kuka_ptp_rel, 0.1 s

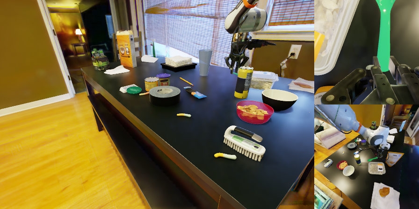R joints -32 54 -3 -77 3 131 8, 605 -414 63, 0 1 -100, 69 72 1, 22. Camera 169 512 327, 71 -53 -45, -62 -78 -6

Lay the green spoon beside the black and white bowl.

PTP_REL {A1 0.01, A2 0.01, A3 0.00, A4 -0.02, A5 0.00, A6 0.05, A7 0.02}
GRIP(0.0)
